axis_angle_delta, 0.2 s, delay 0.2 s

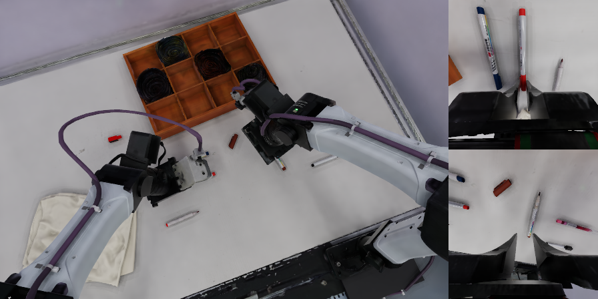R 298 -168 61, 21 8 -97, 31 -95 -1, 38. L 301 99 18, 0 -39 -92, -100 -1 1, 13. Camera 152 4 755, 26 -9 -96, -34 -94 0

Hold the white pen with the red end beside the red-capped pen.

right position: 1.1 -1.2 -0.8; rotation: -0.11 0.19 -0.98 7.2; gripper: 3.8
left position: 0.0 0.0 0.0; gripper: 0.0
